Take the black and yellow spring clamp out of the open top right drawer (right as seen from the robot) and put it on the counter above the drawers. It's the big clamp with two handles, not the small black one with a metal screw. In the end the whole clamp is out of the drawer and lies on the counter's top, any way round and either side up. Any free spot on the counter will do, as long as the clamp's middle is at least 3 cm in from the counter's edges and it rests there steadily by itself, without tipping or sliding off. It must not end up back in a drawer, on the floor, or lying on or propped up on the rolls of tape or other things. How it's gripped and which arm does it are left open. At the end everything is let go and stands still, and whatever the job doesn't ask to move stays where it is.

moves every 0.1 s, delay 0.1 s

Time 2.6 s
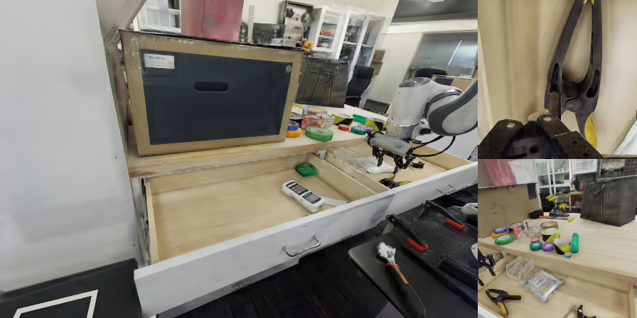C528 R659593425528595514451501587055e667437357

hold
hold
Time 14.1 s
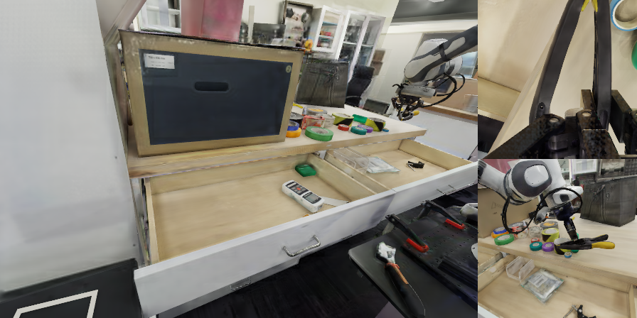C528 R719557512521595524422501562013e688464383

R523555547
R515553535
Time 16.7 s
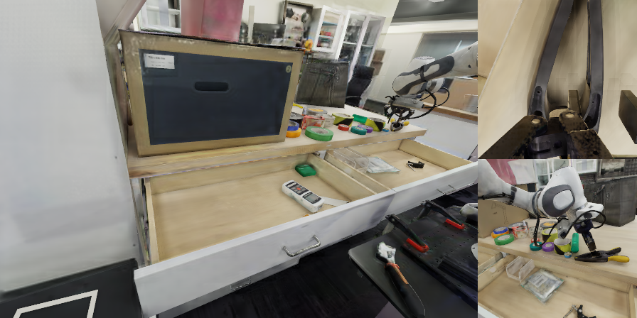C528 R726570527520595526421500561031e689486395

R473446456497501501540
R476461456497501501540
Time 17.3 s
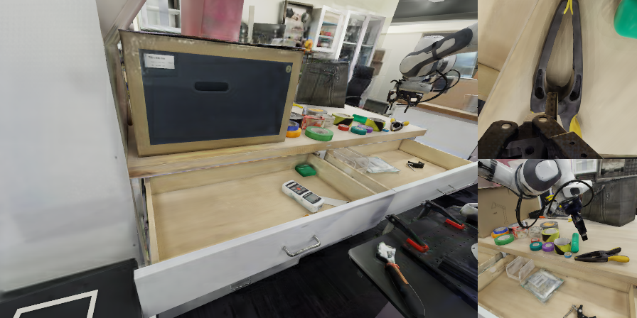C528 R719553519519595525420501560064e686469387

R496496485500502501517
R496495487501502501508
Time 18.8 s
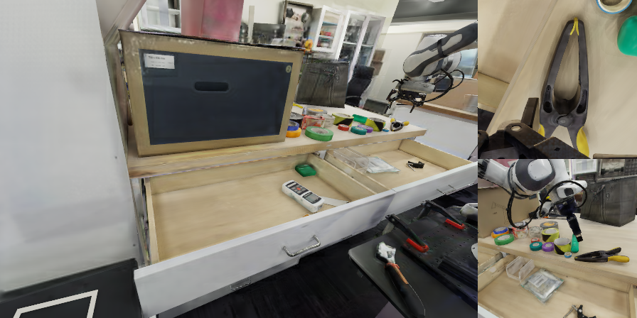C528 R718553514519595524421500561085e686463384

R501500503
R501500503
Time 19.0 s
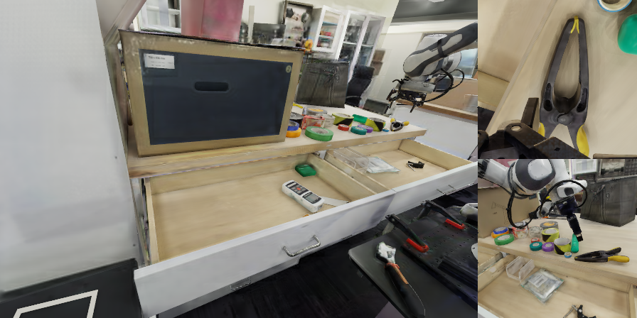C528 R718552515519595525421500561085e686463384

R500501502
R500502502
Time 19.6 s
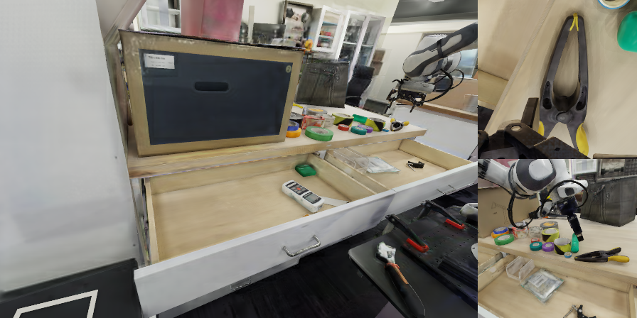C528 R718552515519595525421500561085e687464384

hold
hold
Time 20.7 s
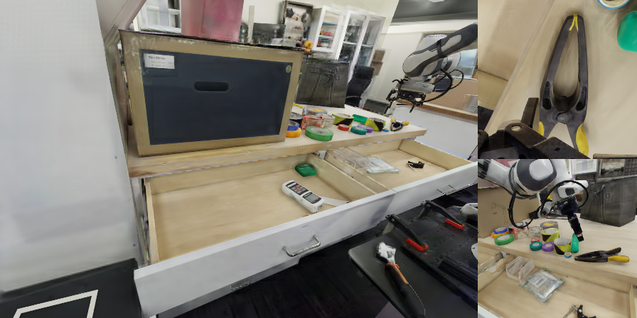C528 R718553515519595525421500561085e687464384

hold
hold
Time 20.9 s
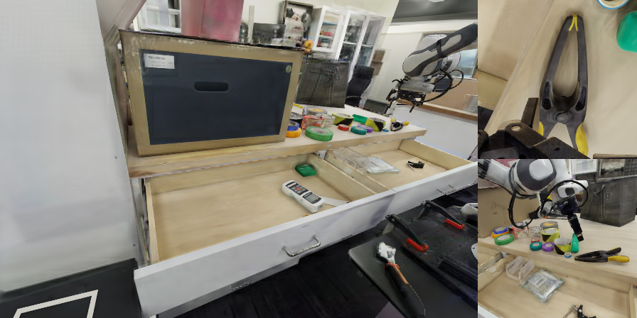C528 R718553515519595525421500561085e687464384

done
